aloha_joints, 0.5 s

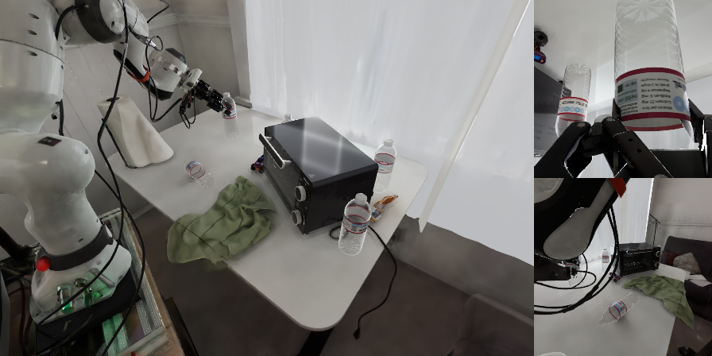R joints 46 39 -2 -93 -60 124 118, 609 399 177, 60 -40 -69, 54 84 -1, 57. Camera 154 -572 635, 42 66 -62, 81 -58 -7
[0.806, 0.679, -0.027, -1.616, -1.051, 2.169, 2.055, 0.66]

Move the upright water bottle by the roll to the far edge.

[0.714, 0.914, -0.046, -1.301, -1.088, 2.349, 1.838, 0.20]
